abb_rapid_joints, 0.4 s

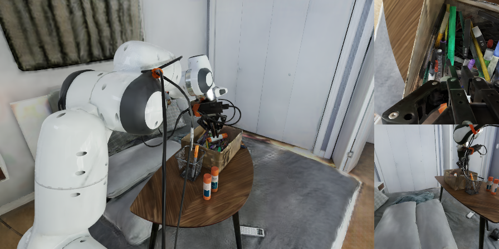R joints 3 16 6 -94 -17 114 -1, 668 37 128, 8 -23 -97, -28 93 -25, 13. Camera -55 -319 603, 72 51 -47, 57 -82 -2
MoveAbsJ [2.9,16.4,5.5,-93.7,-17.0,114.2,-0.7], vmax, fine, tool0;
g_MoveTo 13.0;

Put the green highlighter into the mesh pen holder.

MoveAbsJ [2.8,15.9,5.5,-97.5,-18.6,117.3,0.8], vmax, fine, tool0;
g_MoveTo 13.7;
